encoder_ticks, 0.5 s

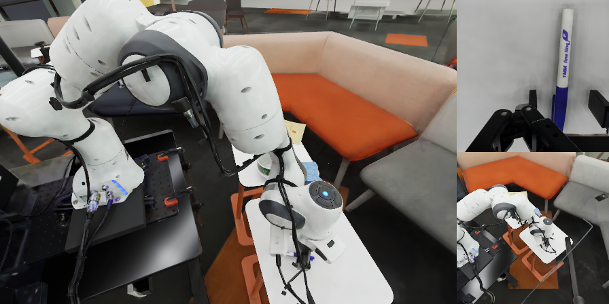R joints -34 60 -3 -102 7 162 -13, 481 -363 12, 0 0 -100, 51 86 0, 60. Camera 220 -542 738, 20 69 -69, 94 -34 -6
1660,2730,2015,891,2131,3893,1902,60

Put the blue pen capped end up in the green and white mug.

1658,2724,2015,882,2131,3897,1899,20
